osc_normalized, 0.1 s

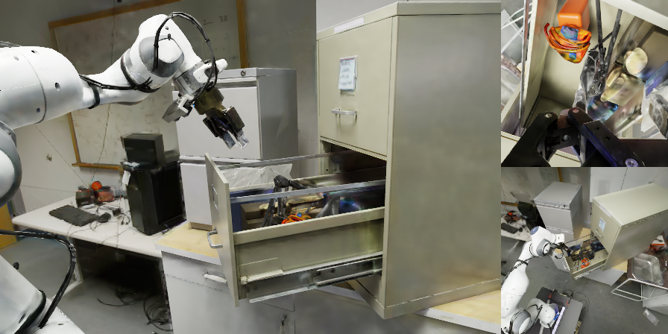R 496 -56 480, 36 -36 -86, 42 89 -20, 60. Camera -177 -528 627, 81 53 -25, 53 -84 -6

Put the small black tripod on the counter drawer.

[0.075, -0.081, -0.072, 0.059, -0.019, -0.090, -0.44]
